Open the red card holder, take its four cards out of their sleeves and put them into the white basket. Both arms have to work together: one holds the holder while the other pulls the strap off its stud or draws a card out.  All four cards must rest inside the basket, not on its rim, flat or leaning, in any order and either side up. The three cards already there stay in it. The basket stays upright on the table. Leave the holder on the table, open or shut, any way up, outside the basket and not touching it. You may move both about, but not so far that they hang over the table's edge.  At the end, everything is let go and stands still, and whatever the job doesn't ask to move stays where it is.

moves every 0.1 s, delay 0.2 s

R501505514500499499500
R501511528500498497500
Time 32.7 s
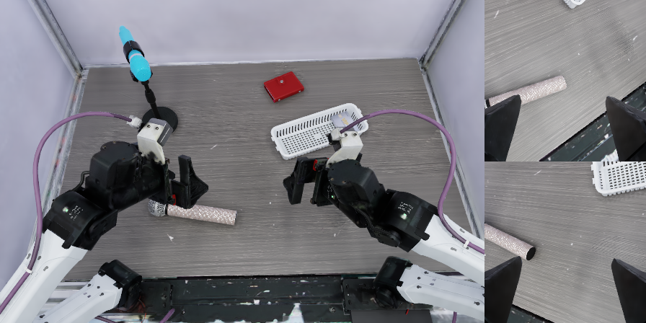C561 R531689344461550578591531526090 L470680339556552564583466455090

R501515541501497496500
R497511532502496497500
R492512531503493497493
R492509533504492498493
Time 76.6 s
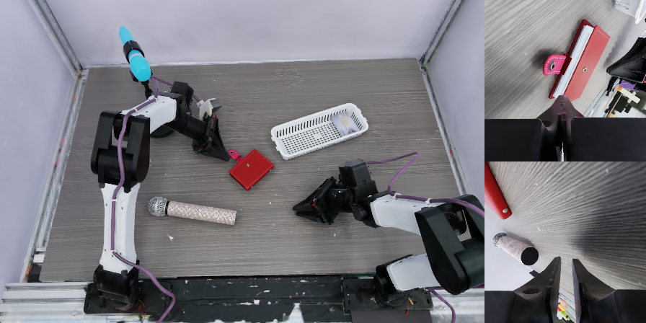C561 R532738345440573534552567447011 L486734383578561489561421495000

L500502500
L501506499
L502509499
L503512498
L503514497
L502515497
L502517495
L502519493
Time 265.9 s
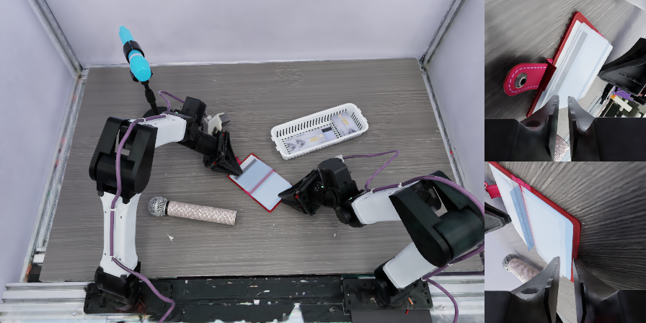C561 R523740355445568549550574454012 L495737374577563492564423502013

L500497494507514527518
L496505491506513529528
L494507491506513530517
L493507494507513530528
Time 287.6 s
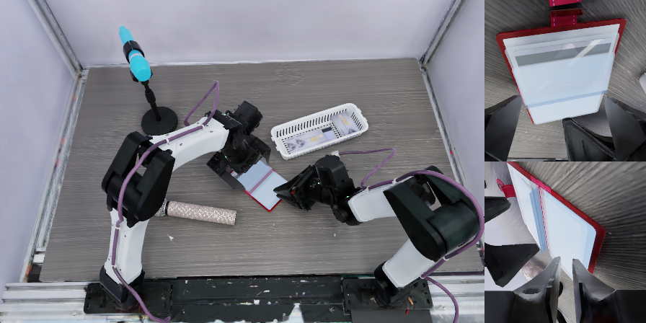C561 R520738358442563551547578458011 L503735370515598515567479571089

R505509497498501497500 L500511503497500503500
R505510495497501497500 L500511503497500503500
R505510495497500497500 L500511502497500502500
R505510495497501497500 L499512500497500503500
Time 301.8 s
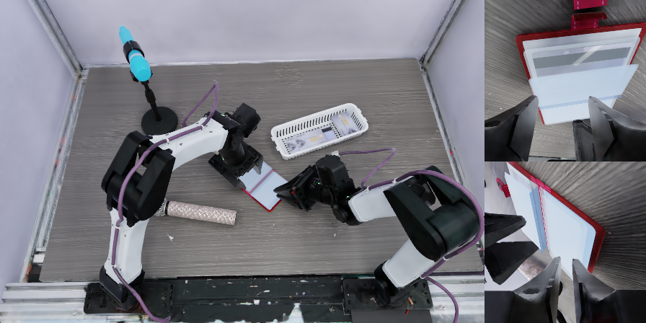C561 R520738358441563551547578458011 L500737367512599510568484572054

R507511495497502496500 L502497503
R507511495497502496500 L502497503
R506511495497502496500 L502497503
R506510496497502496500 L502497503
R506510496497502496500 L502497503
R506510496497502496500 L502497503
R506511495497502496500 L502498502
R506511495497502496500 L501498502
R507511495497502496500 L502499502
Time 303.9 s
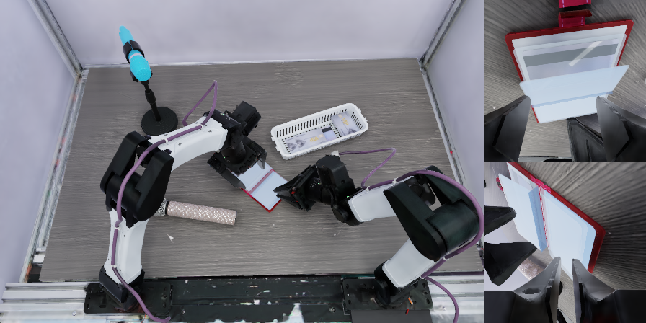C561 R520738358441563551547578458011 L502736369514598513567481571071

R506510496497502496500 L497503496
R506510496497502496500 L497503496
R506511495497502496500 L497503496498500502518
R507511495497502496500 L497503496498500502518
R506511495497502496500 L496506496498500502514
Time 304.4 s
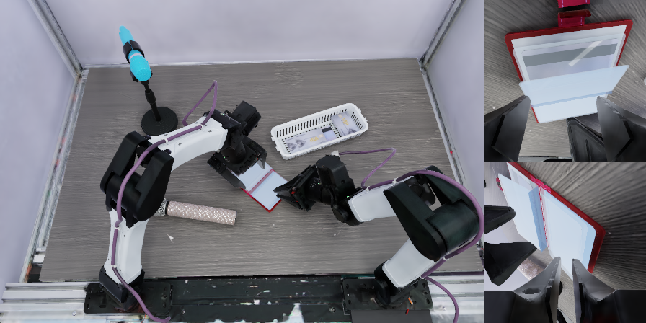C561 R520738358441563551547578458011 L502735369514598513567480571073

R506510496497502496500 L493510494497500503500
R506510496497502496500 L493512494497500503500
R506511496497501496500 L493513494497500503500
R506511495497502496500 L494514493497500503500
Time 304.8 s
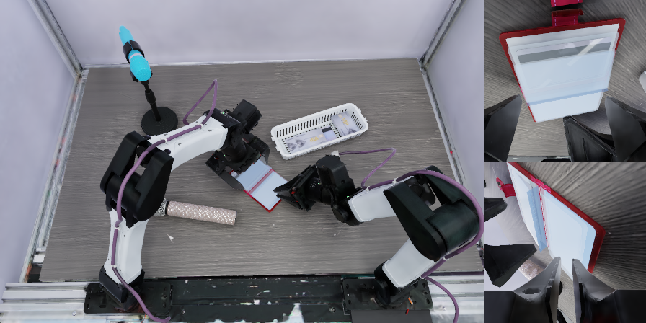C561 R520738358441563551547578458011 L502735370515598514567479571089

R506511495497502496500 L493514493497500503500
R507511495497502496500 L493515492497500503500
R506511496497502496500 L492515491496500503500
R506511496497502496500 L492515490496500504500
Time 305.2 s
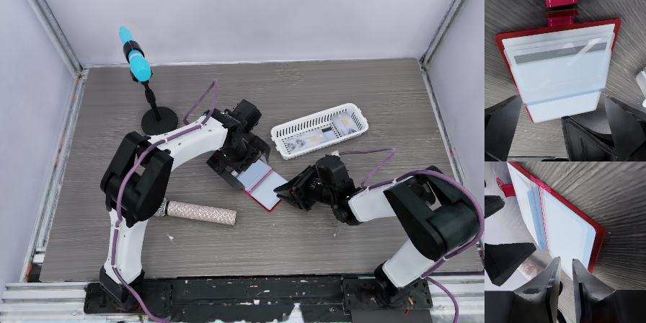C561 R520738358441563551547578458011 L503735370516598515567478571089

R506510496497502496500 L491515489495500504500
R506511495497502496500 L491516489495500504500
R506511495497502496500 L491514490496500504500
R506511495497502496500 L493512492496500503500
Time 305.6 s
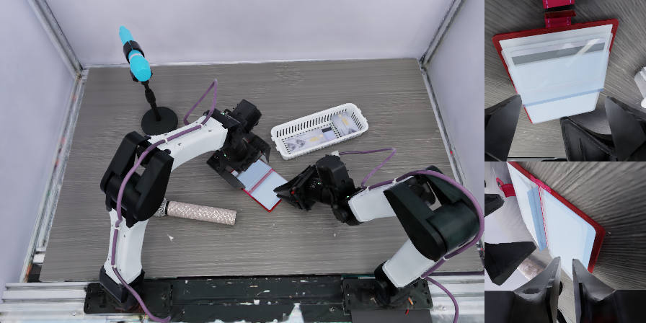C561 R520738358441563551547578458011 L503735370516597515567478571089

R506510496497502496500 L496508495497500502500
R506510496497502496500 L498505497
R506511496497502496500 L498505498
R507511495497502496500 L499504498
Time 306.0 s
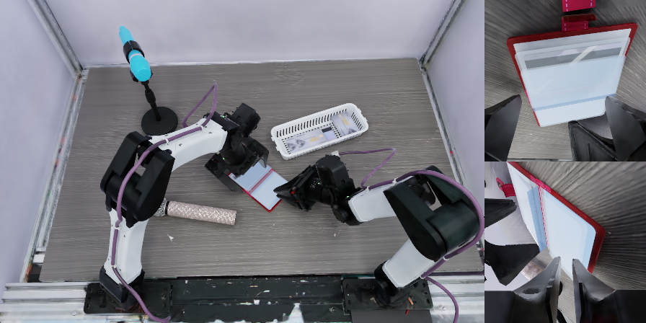C561 R520738358441563551547578458011 L501737369514598513567481571089

R506511495497502496500 L499503499
R506511495497502496500
R506510496497502496500
R506510496497502496500
R506510496497502496500
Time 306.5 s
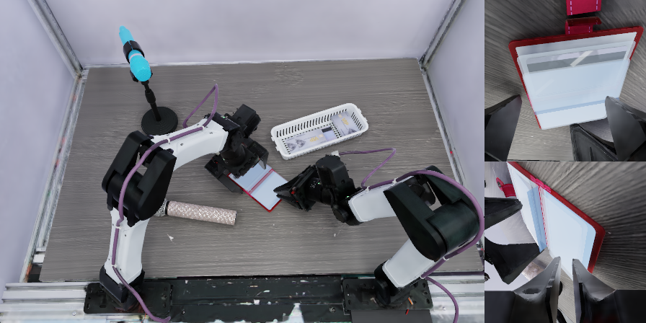C561 R520738358441563551547578458011 L501738368513598512568482572089

R506511495497502496500 L501499500500500500492
R507511495497502496500 L501499501501500500492
R507511495497502496500 L501499501501500500494
R506510496497502496500
R506510496497502496500
R506510496497501496500
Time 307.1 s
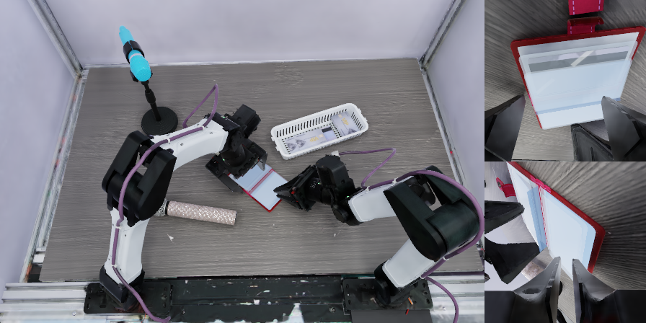C561 R520738358441563551547578458011 L501738368513598512568482572082

R506511495497502496500 L501499501501500500493
R506511495497502496500 L501499501501500500493
R507511495497502496500 L500499501501500500494
R506511496497502496500
R506510496497502496500
R506510496497502496500
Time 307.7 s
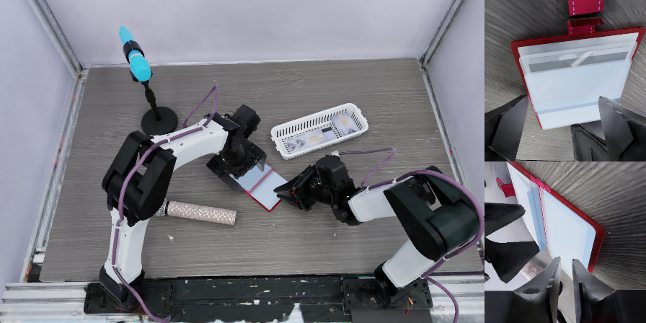C561 R520738358441563551547578458011 L501738368513598512568482572075

R506511495497502496500
R507511495497502496500
R506511495497502496500
R506510496497502496500
R506510496497502496500
R506511496497502496500 L500501500
R506511495497502496500 L500502500
R506511495497502496500 L500503500
R506511495497502496500 L500504500
R506511496497502496500 L500504500
R506510496497502496500 L500503500
R506510496497502496500 L501503500
R506511495497502496500 L501503500
R506511495497502496500 L501502501
R506511495497502496500 L500502501
R506510496497502496500
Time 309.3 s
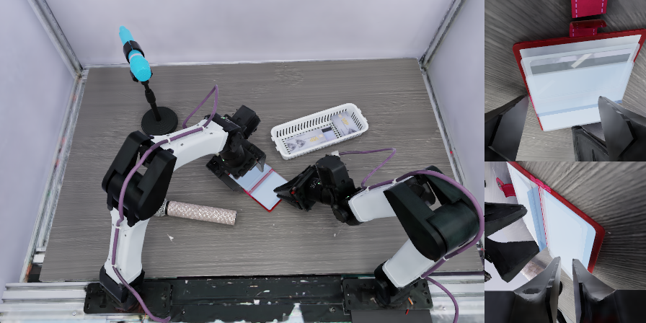C561 R520738358441563551547578458011 L501739368513598512568482572075

R506510496497502496500
R506511496497502496500
R507511495497502496500
R507511495497502496500
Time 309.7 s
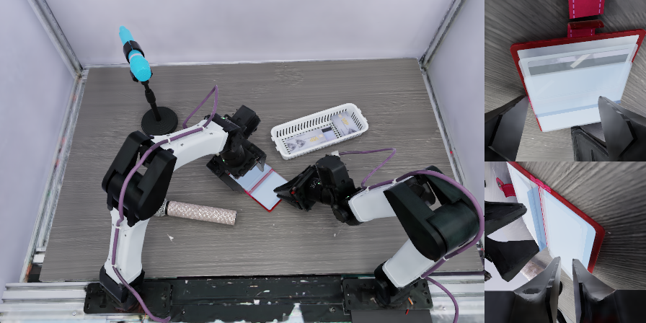C561 R520738358441563551547578458011 L501739368513598513568482572075

R506511495497502496500
R506510496497502496500
R506510496497502496500
R506510496497502496500
R506511495497502496500
R506511495497502496500 L500499499
R506511495497502496500 L500497499
R506510496497502496500 L500497499
R506510496497502496500 L500497500
R506510496497502496500 L500497500
R507511495497502496500 L500497500
R507511495497502496500 L500497501
R506511495497502496500 L501497501
R506510496497502496500 L501497501
R506510496497502496500 L501497501
R506510496497502496500 L501497501
R506511495497502496500 L501497502
R506511495497502496500 L501497502
R507511495497502496500 L501497502
R506510496497502496500 L502497502
R506510496497502496500 L502497502
R506510496497502496500 L501498501
R506511495497502496500
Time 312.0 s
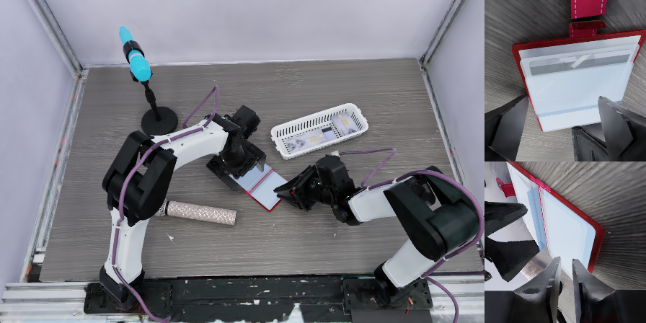C561 R520738358441563551547578458011 L501739368513598512568482572075

R506511495497502496500
R506511495497502496500
R506511496497502496500 L500500500500500500493
R506510496497502496500 L500500500500500500493
R506510496497502496500 L500500500500500500495
R506511495497502496500
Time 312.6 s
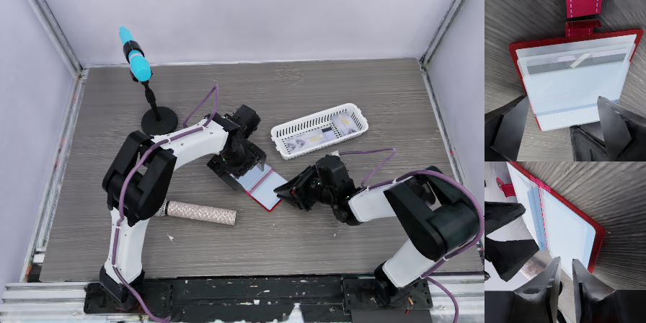C561 R520738358441563551547578458011 L501739368513598513567482572071

R506511495497502496500
R506511495497502496500
R506511496497502496500 L500500499500500500494
R506510496497502496500 L500500500500500500494
R506511496497502496500
R506511495497502496500
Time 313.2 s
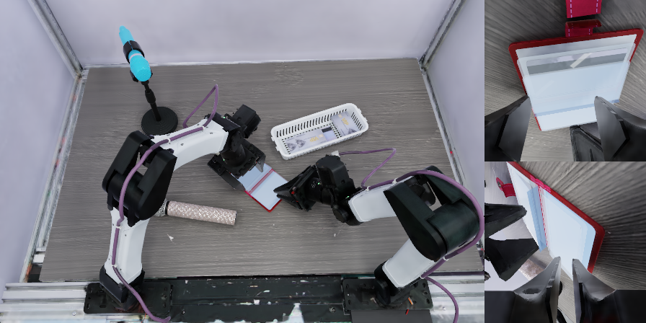C561 R520738358441563551547578458011 L501739368513598513567482572065

R506511495497502496500
R506511496497502496500
R506510496497502496500
R506511496497502496500
R506511495497502496500
R506511495497502496500
R506511496497502496500
R506511496497502496500 L500499499500500500495
R506511496497502496500 L500499499500500500495
R506511495497502496500 L500498500500500500495
R506511495497502496500 L500496501
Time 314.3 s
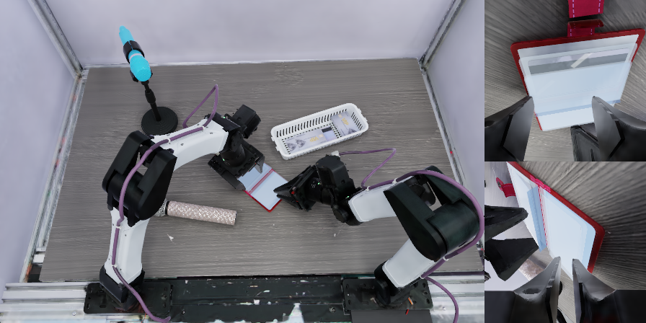C561 R520738358441563551547578458011 L501739368513598512568483572060

R506511495497502496500 L501495500
R506511496497502496500 L501493500
R506510496497502496500 L502492500
R506510496497502496500 L503490501
R506511496497502496500 L503490501
R506511495497502496500 L502491502
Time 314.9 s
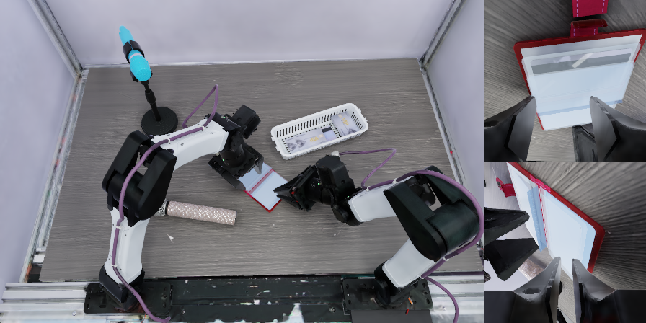C561 R520738358441563551547578458011 L500739368512599512568483572057

R506511495497502496500 L502492502
R506511495497502496500 L502492502
R506511496497502496500 L502492502
R506510496497502496500 L502492502
R506511496497502496500 L502492502
R506511496497502496500 L502493502
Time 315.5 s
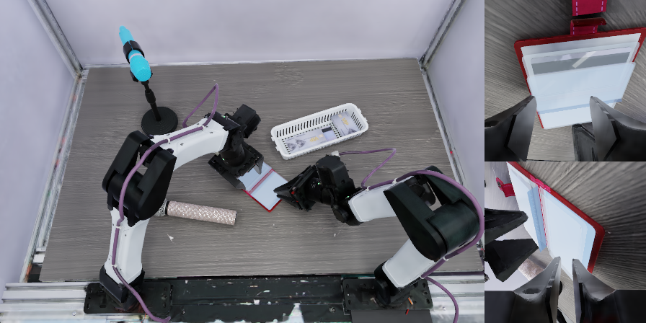C561 R520738358441563551547578458011 L500738368512599511568484572057

R506511495497502496500 L502494502
R506511495497502496500 L502496502
R506511495497502496500 L501498501
R506511496497502496500
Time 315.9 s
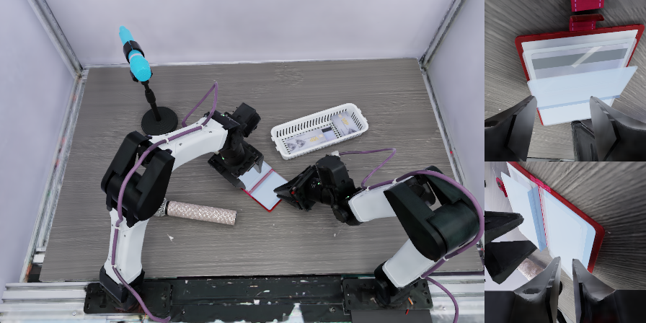C561 R520738358441563551547578458011 L500737368512599512567483572057

R506511496497502496500
R506510496497502496500
R505506497497502496500 L501500501500500499509
R503502498497502496500 L501500501500500499509
R503502498497502496500 L501500501500500499507
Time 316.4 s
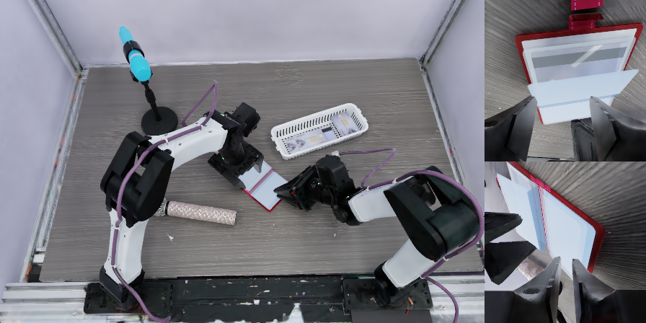C561 R520738358441563551547578458011 L500736368512599512567483572058

R503498499497502496500 L499501501500500500507
R500492502 L498502501499500500506
R498488505 L498502500
R498486506502501500496 L498504500
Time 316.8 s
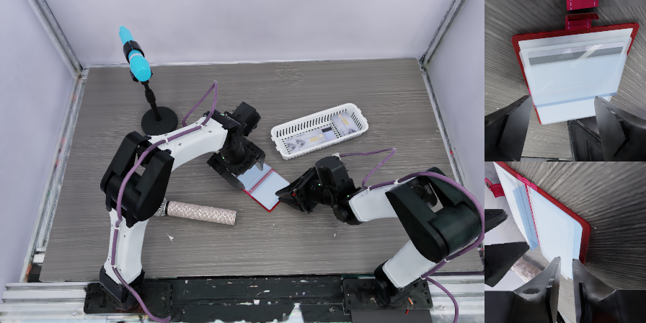C561 R521740356444567548549574455011 L501736368513598512567482572069

R496482508504501501500 L498506500
R496480509505501502500 L498506500
R494477511506501503500 L498508499
R491473515508501505500 L498510498
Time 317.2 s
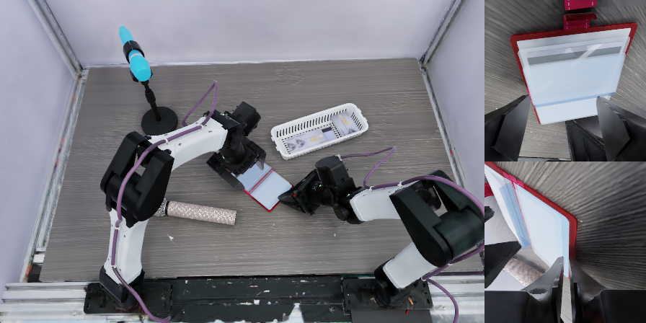C561 R523741354446572545552570451005 L501736369513598513567482572071

R490473517509502506500 L497511498
R489473519510502506500 L497513497
R489473520510502506500 L496513496
R488473520510502506500 L495513495497501501500
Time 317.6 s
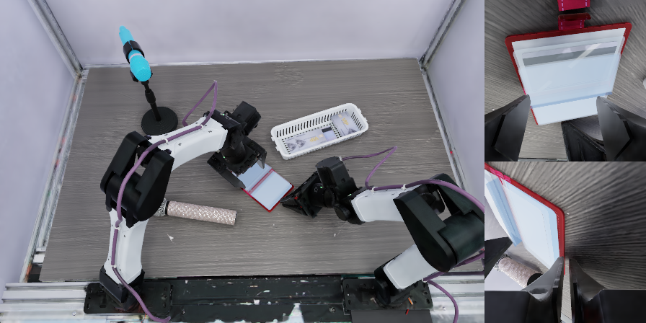C561 R524741352448574543554567450004 L502736369514598514567480572071

R488473520510502507500 L495513494497501502500
R489474520510502506500 L494513494497501502500
R488474520510502507500 L494514493496501502500
R488475519510501507500 L494514493496501502500
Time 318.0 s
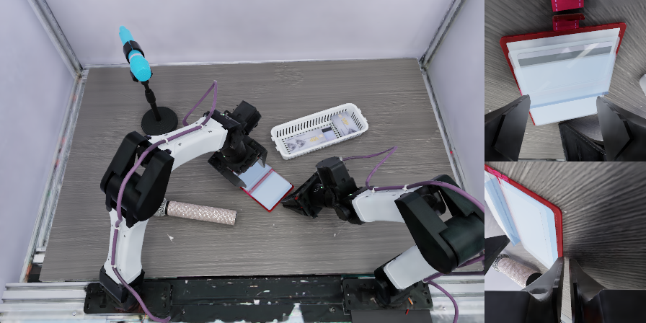C561 R525741352449574542555567449004 L502736370515598515567479571071

R488477517509501507500 L494514493496501502500
R491483513507500506500 L493513493496501503500
R494489508505500504500 L493512494497500503500
R496494505503500503500 L493511495497500504500
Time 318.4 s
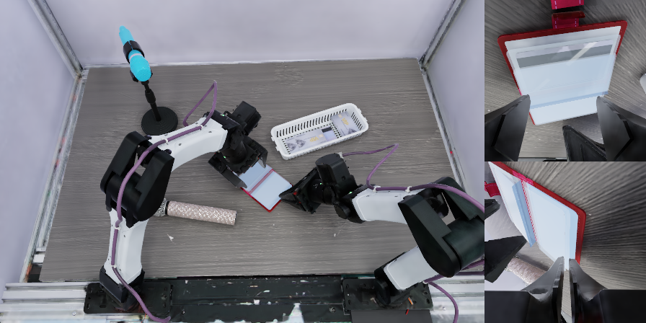C561 R523737355447571547552571452004 L502736370516598514567478571071

R498497502 L493511495498501504500
R499499500 L493511495498501504500
R500501499 L493511496498501504500
R500502498 L493511495498501504500
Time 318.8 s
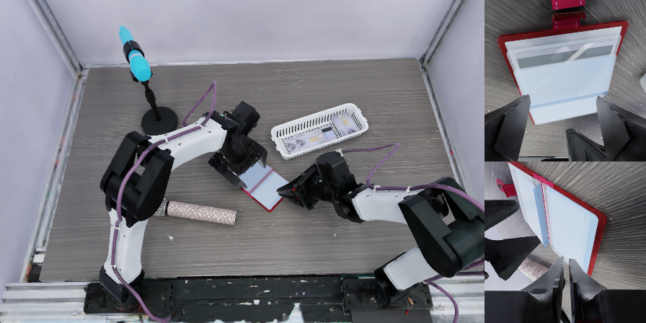C561 R521735357445567550549574455004 L502736370517598514566478572071

R501503497 L493511495498501504500
R501502498 L493511496498501504500
R501503498 L493511495498501504500
R501503498 L493511495498501505500
R501503498 L493511495498501505500
R501503498 L493511495498501505500
R501502498 L494510496499501504500
R492503501499500499495 L495504497499501504500
R484504504499500499495 L497497498499501504500
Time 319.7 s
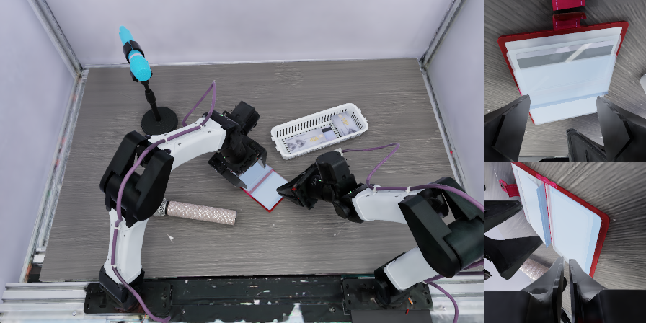C561 R521735358445567550549575455004 L502736370517598514566478572071

R474505509 L498493499499501504500
R472505515 L499491499499501504500
R478504517 L500490500499501504500
R488504514502503500500 L504487504501501502508
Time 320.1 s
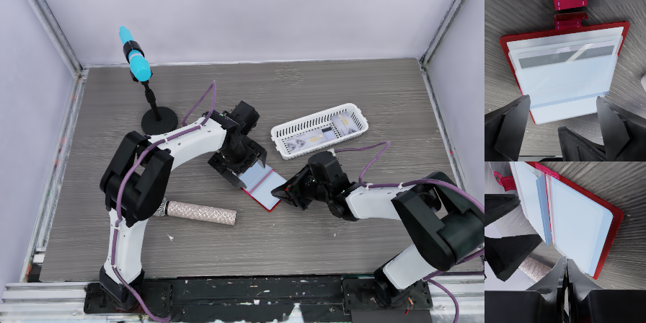C561 R516736357444568547551573455000 L502736369516598513566480572071

R496506510502503500500 L506485506502501500508
R499508508502502500500 L504488505502500500516
R499510506 L502491503502500500511
R501511504 L502492503502501499508
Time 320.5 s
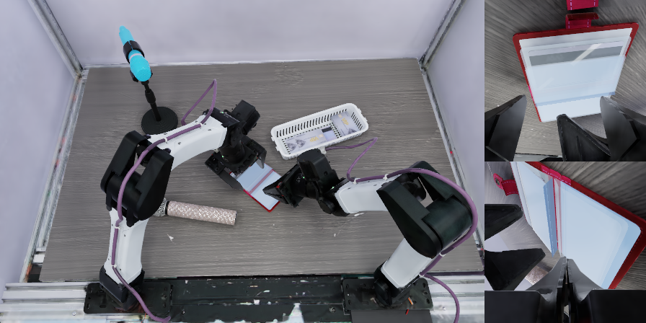C561 R512737359444568547550573454000 L500735368513599511567483572080

R503511502 L502493502
R505510500 L502494501
R507512498 L502495501
R509514496 L503494502503500499500
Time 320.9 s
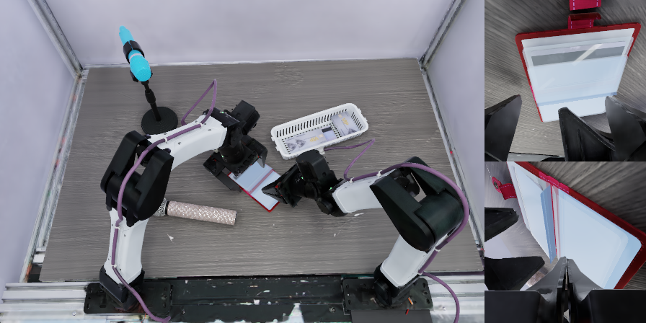C561 R511739360443567548550574455000 L500736368512599510567484572089

R510516495 L504493503503500498500
R511517494498502497500 L505492505503500498500
R510517494498502497500 L506491505504500498500
R510517493497502496500 L506490506504500498500
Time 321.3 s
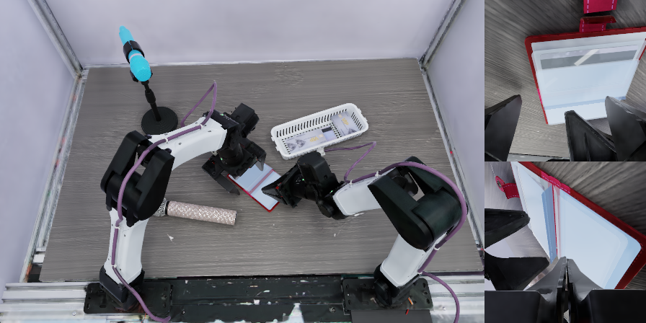C561 R511739360442564550548576457000 L499737366511599509567486572089

R511517494497502496500 L506490506504500498500
R511517494496502496500 L506490506503500498500
R511517494496502496500 L506490505503500498500
R511517494496502495500 L505490505503500498500
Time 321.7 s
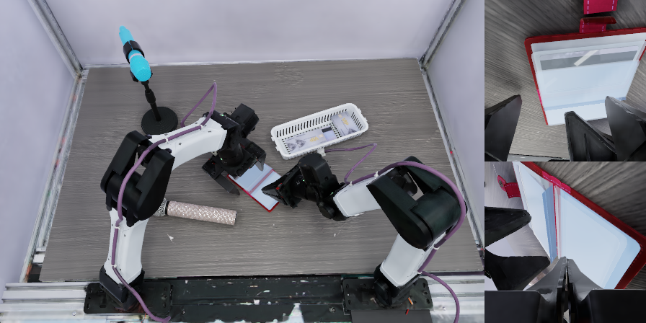C561 R511739360442563551548577458000 L499737367511599509567486572089

R510517493496501495500 L505490505503500498500
R509516493495501495500 L504490506503500498500
R509516493495501495500 L504490506503500498500
R508516493495501495500 L504491505503500498500
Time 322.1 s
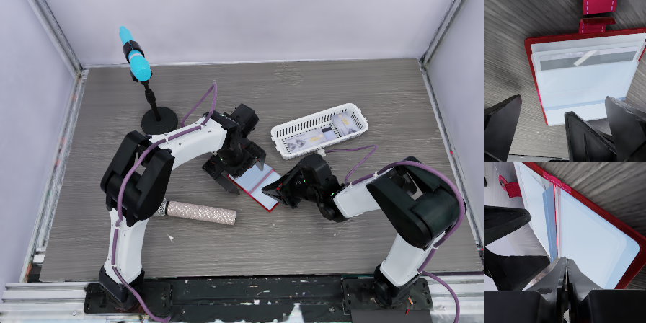C561 R511739360441562551547578459000 L499737367511599509567485572089

R508515493495501495500 L503492504
R508514493495501495500 L502495502
R508514493495501495500 L501498501
R508514493495501495500
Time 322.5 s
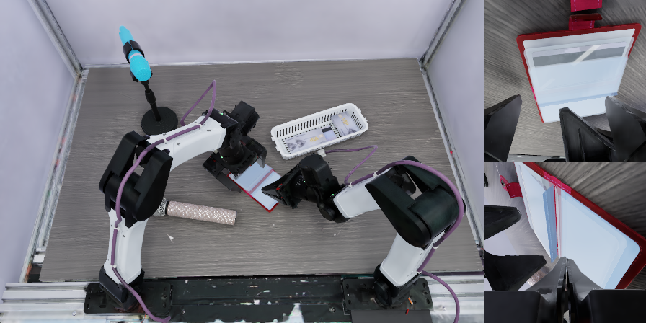C561 R511739361441562552546579459000 L500735368513598512567483572089

R508514493496500495500
R508514493496500495500
R508514493496500495500
R507514493496500495500 L499502499
R508514493496500495500
R508514493496500495500
R508514493496500495500
R508514493496500495500 L499502499
R507514493496500495500 L499504500
R508514493495500495500 L499506500
R508514493495500495500 L499508500
R508514493495500495500 L499510499
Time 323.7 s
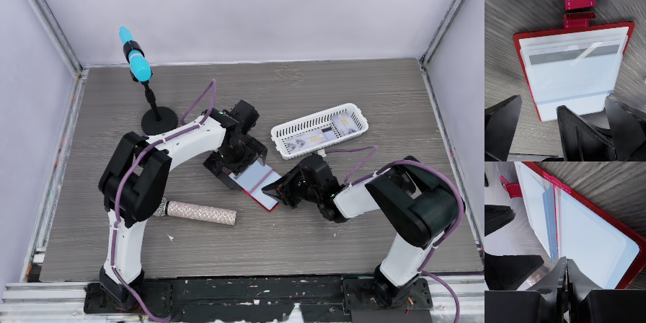C561 R511739361441562552546579459000 L500735369514598513567482572089

R507514493496500495500 L498512498
R507514493495500495500 L497513497
R508514493495500495500 L497514495497500502500
R508514493495500495500 L496516494497500502500
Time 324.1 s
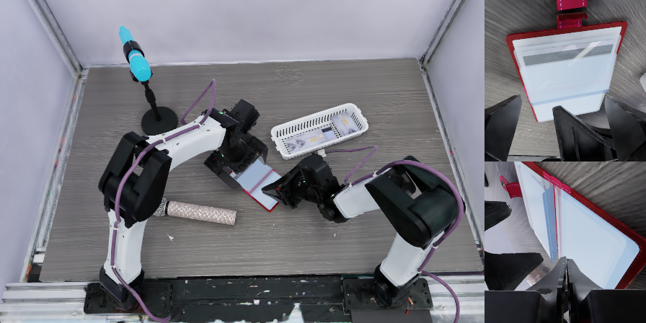C561 R511739361441562552546579459000 L501734370515598514567479572089

R508514493496500495500 L496515493497500502500
R508514493496500495500 L495516494497500503500
R508514493495500495500 L495514493496500503500
R508514493495500495500 L495513494497500503500
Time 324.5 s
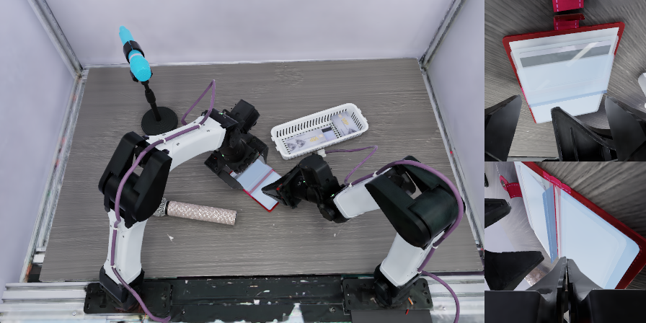C561 R511739361441562552546579459000 L501735370515598515567479571089

R508514493495500495500 L495513494496500502500
R508514493495500495500 L496513494496500502500
R507514493495500495500 L496513494497500502500
R508514493495500495500 L497512494497501502500
R508514493495500495500 L498510495497500502500
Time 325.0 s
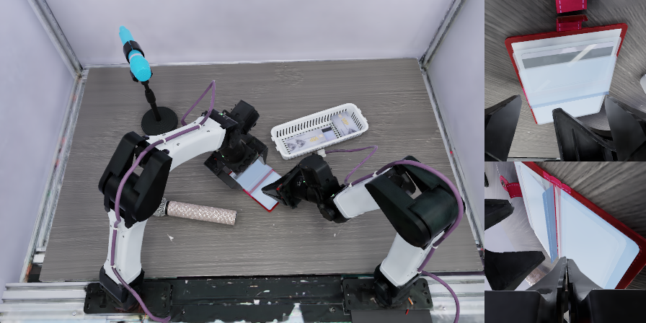C561 R511739361441562552546579459000 L501735370515598515567479572089

R508514493495500495500 L499506498
R507514493495500495500
R507514493495500495500 L500498500
R508514493496500495500 L501497501
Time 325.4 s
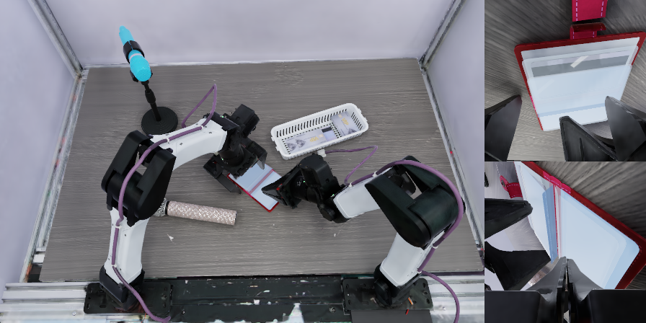C561 R511739361441562552546579459000 L500739368513598512567483572089

R508514493495500495500 L501498500
R507514493495500495500 L501498501
R508514493495500495500 L501497501
R508514493496500495500 L501497501
R508514493496500495500 L501497501
R507514493495500495500 L502497502
R507513493495500495500 L501497502
R508514493495500494500 L501497502501500499486
R508514493495500494500 L501498502501500499486
R508514493495500495500 L502498501501501499490
R508514493495500495500 L502498501
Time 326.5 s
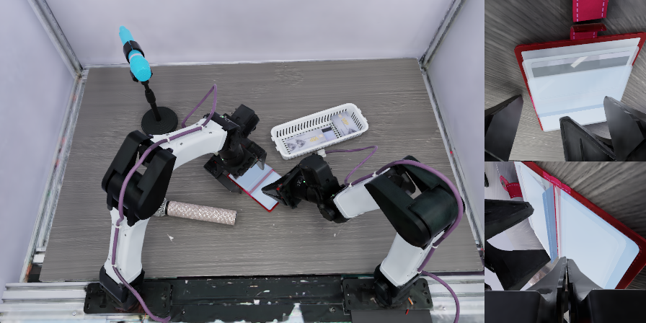C561 R511739361441562552546579459000 L500739368513599512567483572081

R508514493495500494500 L501498501
R507513493495500494500 L501498501
R508514493495500495500 L501498500500500500487
R508514493495500495500 L501498500500500500487
R508513493495500495500 L500498500500500500490
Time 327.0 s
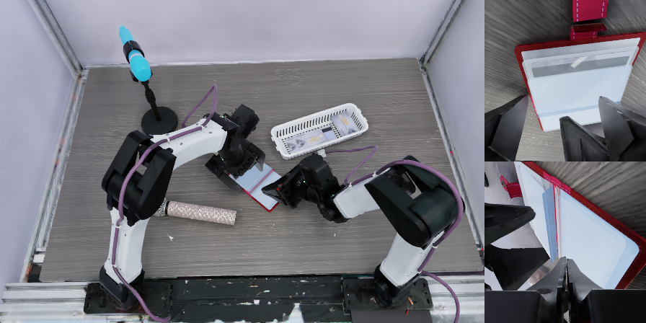C561 R511739361441562552546579459000 L500739368513598512567483572074

R508514493495500494500
R507514493495500495500
R508514493495500495500
R508513493495500495500
R508514493495500494500
R508514493495500494500
R508514493495500495500
R508514493495500495500
R508514493495500495500
R507513493496500494500
R508514493495500494500
R508514493495500495500
R508514493495500495500
R508513493495500495500
R507513493495500495500
R508514493495500494500
R508514493495500494500
R507514493495500495500 L500500500500500500495
R508514493495500495500 L500501500500500500495
R508514493495500495500 L500501500500500500490
